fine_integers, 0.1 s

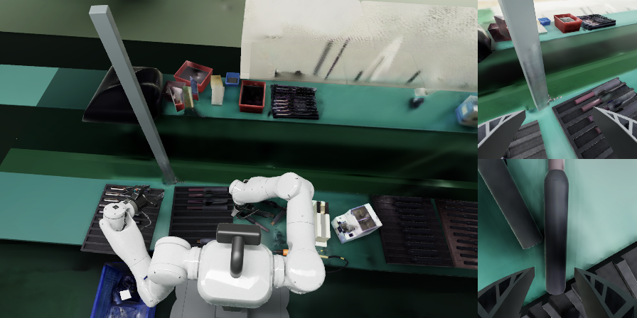R 375 6 40, 0 0 -100, -87 49 0, 45. L 363 412 235, 76 -31 -57, -37 -93 1, 90. Camera -154 2 1423, 52 2 -85, 7 -100 2
37460,607,4011,-15841,27092,-20,4520,36322,41195,23519,25807,-4889,13498,8978

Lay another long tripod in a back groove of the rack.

37407,644,2494,-15846,27086,-28,4574,36322,41195,23519,25807,-4889,13498,8980
